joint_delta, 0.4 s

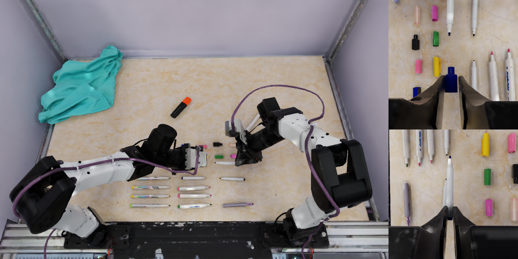R joints 13 89 54 -51 -50 -68, 220 -141 86, -15 76 -64, 97 -2 -24, 8. L joints -46 84 39 4 26 39, 216 -5 86, 14 -80 -58, -97 1 -25, 16. Camera -156 -26 969, 49 2 -87, 0 -100 -3

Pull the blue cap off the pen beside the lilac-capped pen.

R531304337542563518492 L677575601310632629484
